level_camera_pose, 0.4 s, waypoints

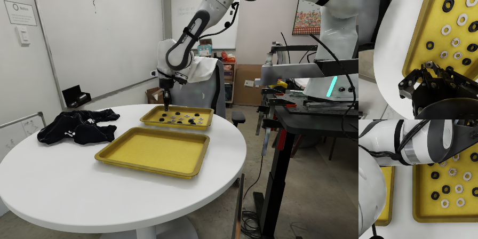R -73 305 967, -3 100 1, 11 1 -99, 26. Camera 342, 0 36 93, 100 1 0
R482576492497600501511501401026

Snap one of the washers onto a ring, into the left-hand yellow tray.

R480573487500600500510500401000
